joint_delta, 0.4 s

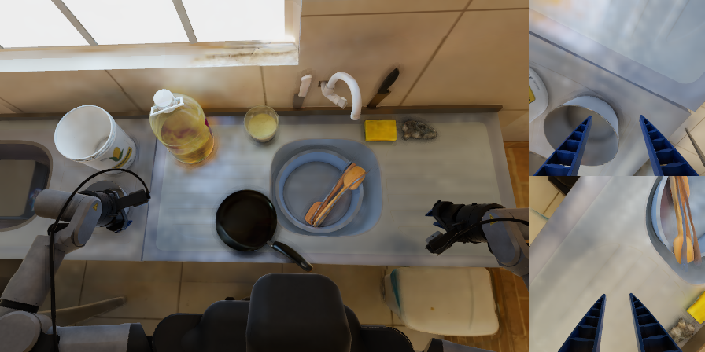R joints -92 -120 92 -107 64 -67 -40, 308 -437 110, 18 17 -97, 70 67 24, 30. L joints -75 114 -76 -103 -74 -69 -34, 318 487 109, 16 4 -99, -89 -43 -16, 60. Camera 150 -15 1054, 29 7 -95, 2 -100 -7

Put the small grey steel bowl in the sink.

R500500500500500500500501 L367562308563519518644501
